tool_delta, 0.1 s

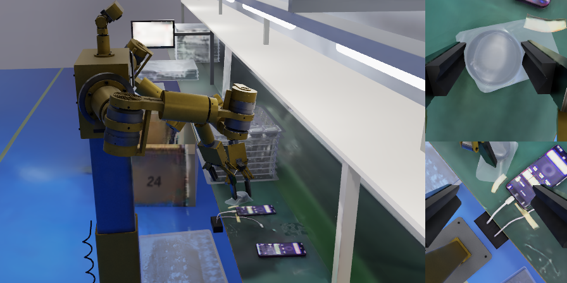R 48 817 1784, 27 86 43, 85 0 -52, 72. L 124 938 1891, 16 94 -30, -88 0 -47, 56. Camera 958, 0 34 94, 100 0 0

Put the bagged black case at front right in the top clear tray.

R502500500499501499501 L500500500500500500483
